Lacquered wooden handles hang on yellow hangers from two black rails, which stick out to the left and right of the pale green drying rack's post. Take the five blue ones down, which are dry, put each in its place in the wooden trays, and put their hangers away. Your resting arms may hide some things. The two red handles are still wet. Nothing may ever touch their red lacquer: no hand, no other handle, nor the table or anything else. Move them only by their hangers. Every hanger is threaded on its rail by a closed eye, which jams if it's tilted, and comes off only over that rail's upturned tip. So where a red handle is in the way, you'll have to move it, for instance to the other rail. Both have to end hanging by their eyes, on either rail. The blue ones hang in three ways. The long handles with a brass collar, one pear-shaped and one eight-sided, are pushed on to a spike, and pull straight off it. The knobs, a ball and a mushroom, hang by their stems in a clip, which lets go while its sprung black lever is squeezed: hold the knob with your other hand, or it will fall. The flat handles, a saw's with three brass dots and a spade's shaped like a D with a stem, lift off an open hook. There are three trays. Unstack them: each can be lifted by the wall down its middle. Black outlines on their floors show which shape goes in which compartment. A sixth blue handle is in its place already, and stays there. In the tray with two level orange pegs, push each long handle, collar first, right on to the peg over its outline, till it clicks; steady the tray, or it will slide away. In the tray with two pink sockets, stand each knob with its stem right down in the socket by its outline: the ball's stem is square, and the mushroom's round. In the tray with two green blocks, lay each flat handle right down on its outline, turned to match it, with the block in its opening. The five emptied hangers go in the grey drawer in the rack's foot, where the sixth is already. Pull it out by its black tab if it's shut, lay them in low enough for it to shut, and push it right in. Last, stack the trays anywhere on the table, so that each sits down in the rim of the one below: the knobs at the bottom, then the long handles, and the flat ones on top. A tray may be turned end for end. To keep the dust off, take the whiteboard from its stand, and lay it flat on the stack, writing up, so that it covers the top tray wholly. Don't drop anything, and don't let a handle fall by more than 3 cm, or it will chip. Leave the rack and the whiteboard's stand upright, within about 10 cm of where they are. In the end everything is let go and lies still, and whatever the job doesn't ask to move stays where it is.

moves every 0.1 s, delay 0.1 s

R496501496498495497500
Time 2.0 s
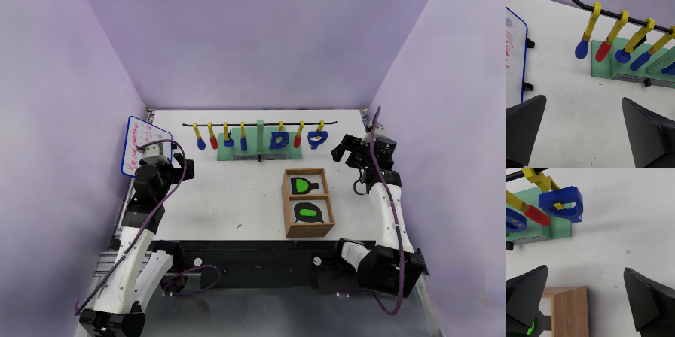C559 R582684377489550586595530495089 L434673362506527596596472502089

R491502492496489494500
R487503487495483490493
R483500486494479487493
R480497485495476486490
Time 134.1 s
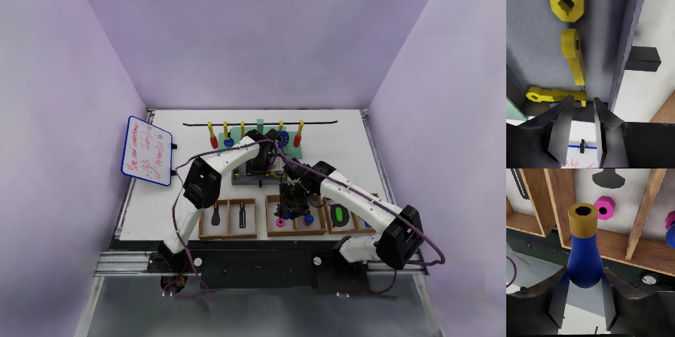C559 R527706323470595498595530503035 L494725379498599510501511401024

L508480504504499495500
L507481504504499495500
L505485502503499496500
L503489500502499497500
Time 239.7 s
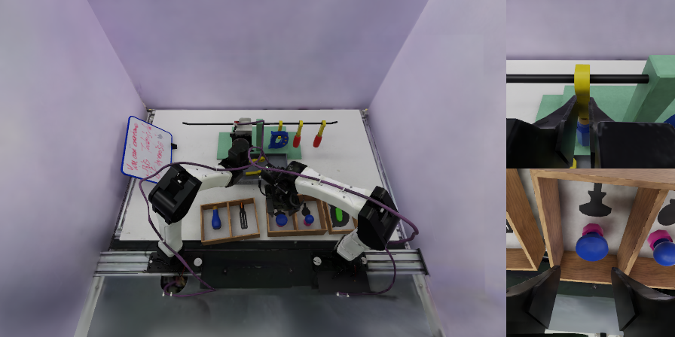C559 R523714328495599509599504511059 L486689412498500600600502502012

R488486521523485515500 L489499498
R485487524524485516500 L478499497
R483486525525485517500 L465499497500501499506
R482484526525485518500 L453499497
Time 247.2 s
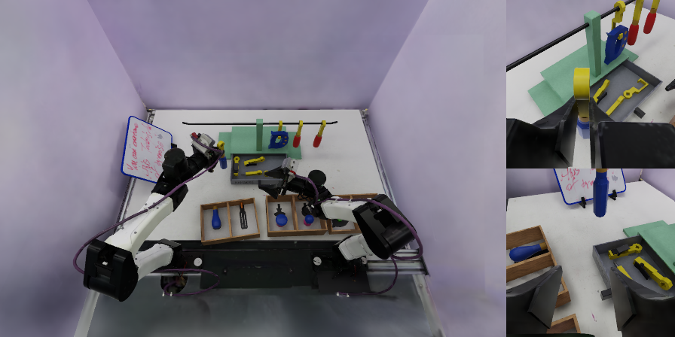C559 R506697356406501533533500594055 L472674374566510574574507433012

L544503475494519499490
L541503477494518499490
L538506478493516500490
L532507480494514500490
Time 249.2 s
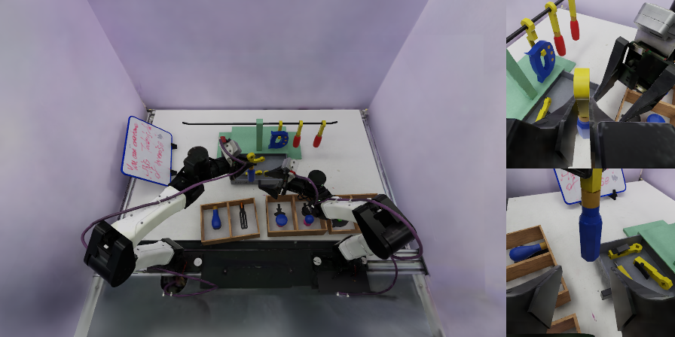C559 R506697356406501533533500594055 L497673361589511545545501411012

L500502499
L499502500
L499502500
L499502500
L499502500
L499502500
L499502500
L499502500
L499502500
L499502500
R492500503500499500495 L499502500
R484499506501499500494 L499502500
R476497510501500500492 L499502500
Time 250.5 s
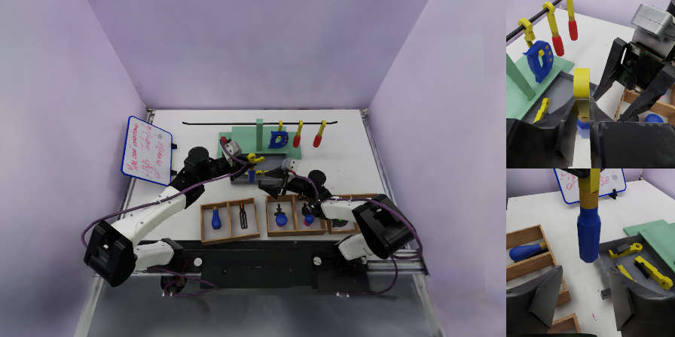C559 R506697356406501533533500594054 L498673361589511545545500411012

R471489513504500501495 L499502500
R469483514505500502493 L500502499
R471485515505500502500 L500502499
R479488511504501501500 L500502499
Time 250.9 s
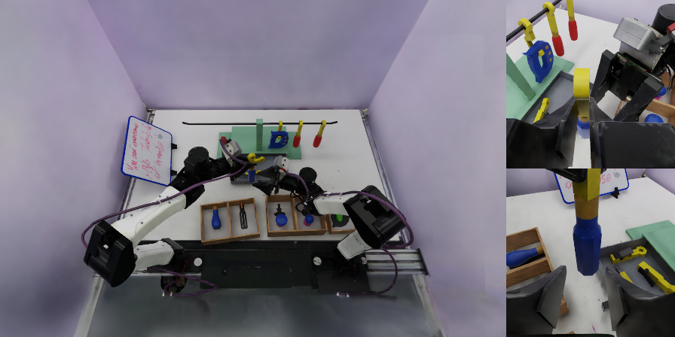C559 R498699359405503533533501595044 L498673361589511545545500411012

R487490507503501501500
R493489504503500501500 L499502500
R494489503
R494489502
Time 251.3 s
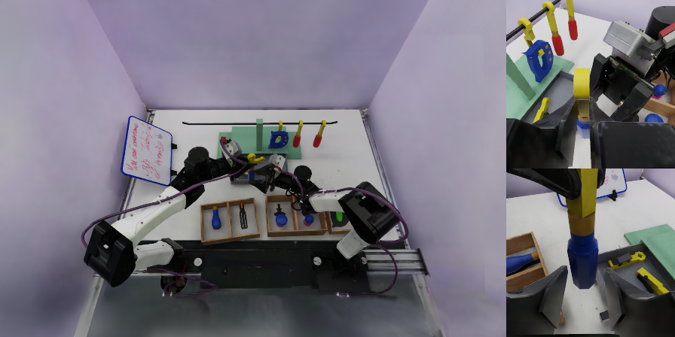C559 R496699360406503534534500594042 L498673361589511545545500411012

R494490502
R495492501502499501460
R496496499501499501460
R498499499500500500471
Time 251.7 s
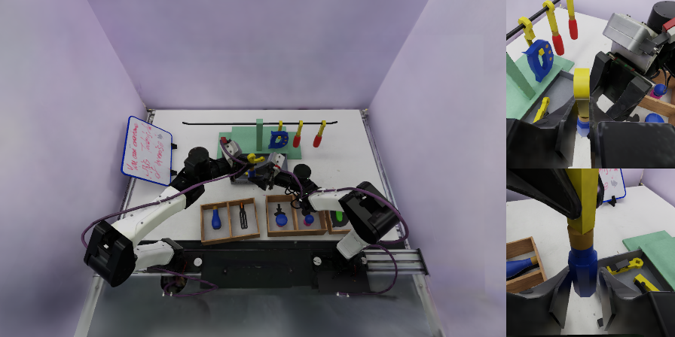C559 R494696361406501533533498594030 L498673361589511545545500411012

R500499501500501500474
R500500500500500500474
R500500500500500500474
R500503500498500499490 L501496499501501499508
R501507499497500498490 L501492500502501498500
R501510499496500498490 L501488500503501498500
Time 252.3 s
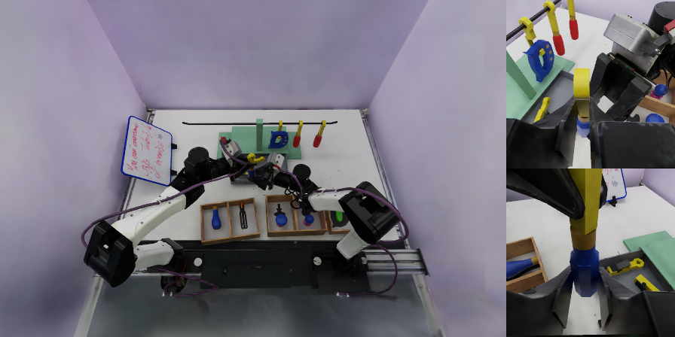C559 R494696361406501533533498594027 L498673361589511545545501411012

R502514498495500497490 L502484500504501497500
R502517498494500496490 L503481499506502496500
R502520497493500495490 L503478499507502495500
R503522497492500495490 L503476500507501495500
R503524496492501494490 L503473500508502494500
R503526496491501494490 L503471500509502494500
R504528496491501494490 L502470500509502494500
R504529495490500493490 L503468499510502493500
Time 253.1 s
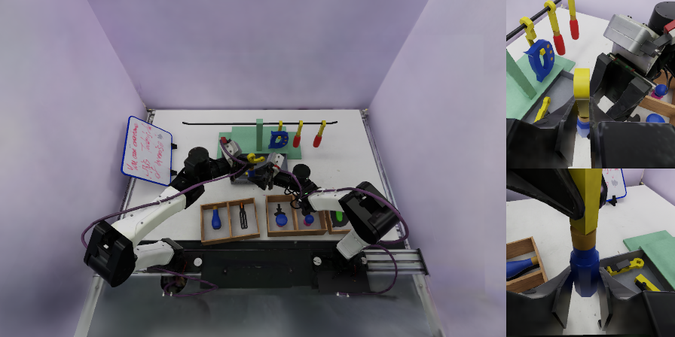C559 R494696361406501533533498594027 L498673361588511545546501411012

R504530495490500493490 L504466499510502493500
R504528495491500494490 L504466499510502493500
R504523495493500495490 L504470500509502494500
R504517495495500497490 L503475501507501495500
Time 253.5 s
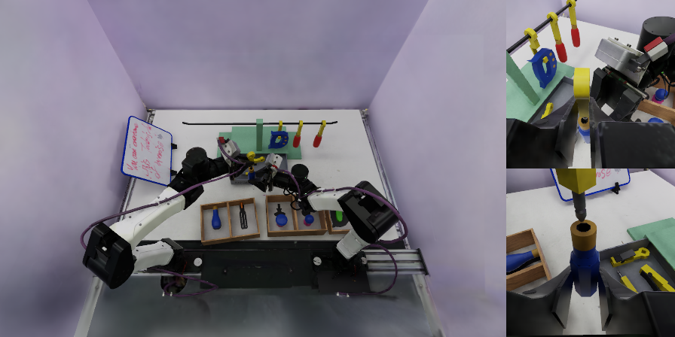C559 R494701361406508533533503594027 L497669361589507545545504411012

R504514495496500497490 L503478502506501495500
R504512495497500498490 L502479502506501496500
R503511495497500498490 L502480502505501496500
R502507497500499501490 L502483501501501499500
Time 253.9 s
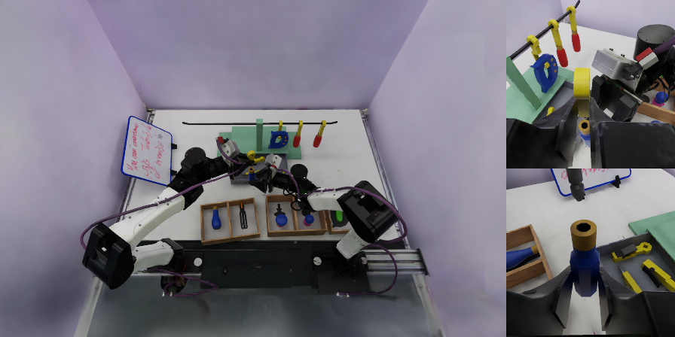C559 R495703361406510533534504594027 L498668361589504545545505411012

R500505499504499503490 L502485500498500501500
R500504499504499503490 L502485500
R500499499507499505490 L500490500495500503490
R500493499509499507490 L499496500493499504490
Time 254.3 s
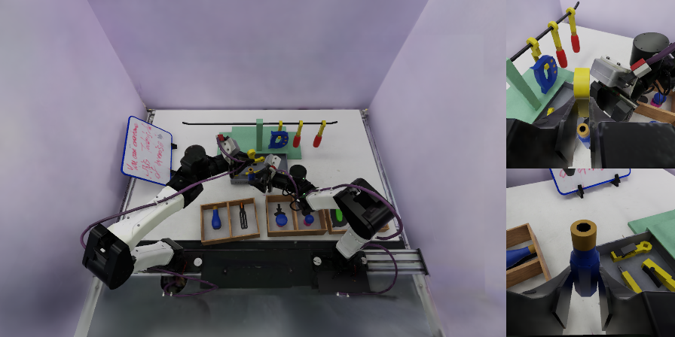C559 R494704361406509534534504594027 L498666361589506545544504410012

R500493498509499507490 L499496500494499504490
R501496497506499505490 L500495500496499502490
R502497496504499503490 L500495501
R503497495503499503490 L500493502
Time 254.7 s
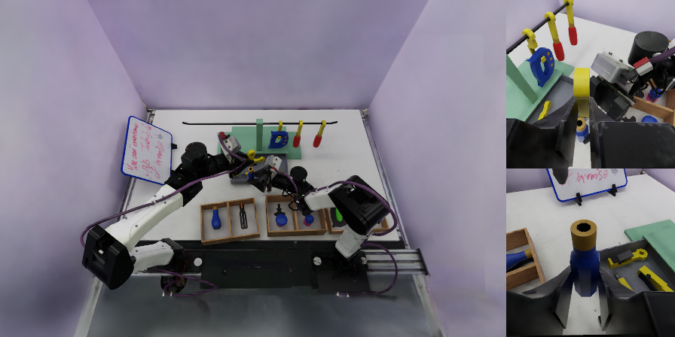C559 R493703362406504534534500594027 L497667360589512544544501410012

R503499495502499502490 L501491503
R503500495 L501489503
R503501496 L501490503
R502500497 L501493502
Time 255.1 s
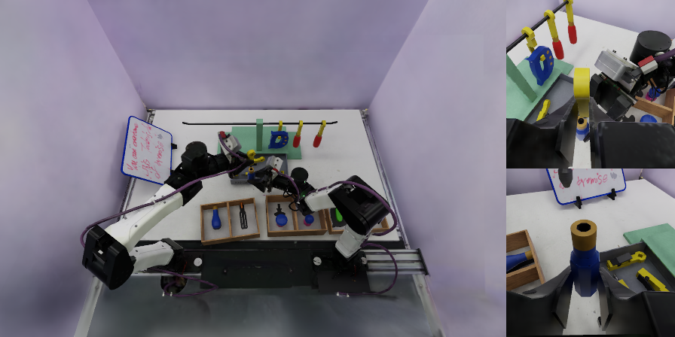C559 R494703362406501534534499594027 L498666360589512544544500410012

R501500498 L501498501
R500501498
R500502499
R499502499
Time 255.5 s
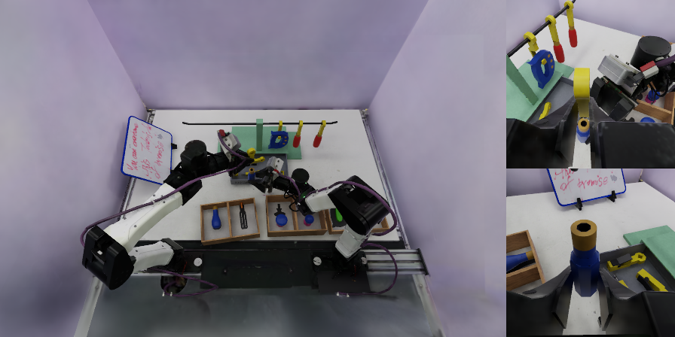C559 R494702361406500534534498594027 L498665360589511544544500410012

R500502499
hold
hold
R508501496494502497490
R516502491489505494490
